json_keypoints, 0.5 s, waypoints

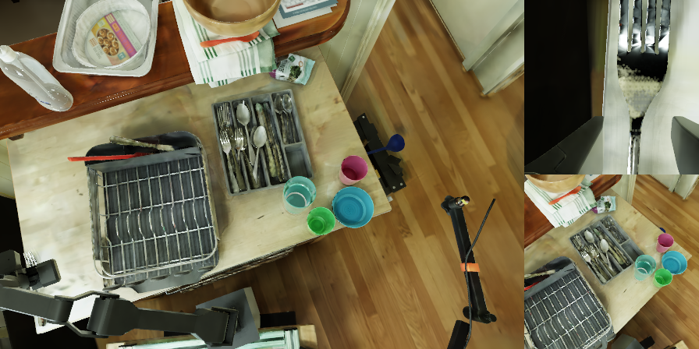R 282 467 48, 22 19 -96, 5 -98 -18, 28. Camera 62 -118 1086, 27 -10 -96, -33 -94 0
{"arm": {"points": [255.6, 443.7, 162.3, 280.9, 490.2, 52.0, 283.3, 442.8, 43.1]}}

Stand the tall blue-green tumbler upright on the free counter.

{"arm": {"points": [329.2, 323.1, 247.0, 365.5, 369.2, 139.6, 362.2, 322.6, 129.2]}}
